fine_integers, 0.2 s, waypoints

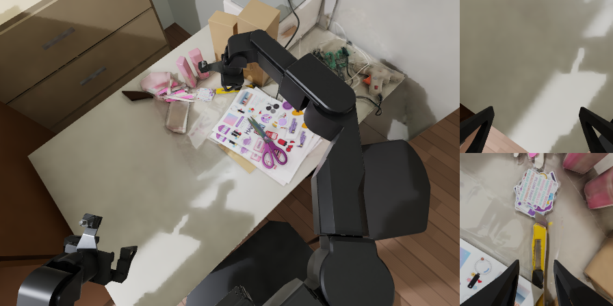R 715 -371 51, 24 16 -96, 82 -56 11, 39. L 468 157 138, 27 -31 -91, -77 -64 -1, 99. Base. Camera 260 -96 722, 34 -17 -92, -62 -78 -9
71460,-37061,5144,-27081,-14626,-4530,3875,46818,15707,13840,26342,-12411,5697,9911,0,0,0

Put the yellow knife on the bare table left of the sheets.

71852,-36863,5124,-27078,-14662,-4649,3844,46805,15699,13870,26336,-12419,5707,9902,0,0,2
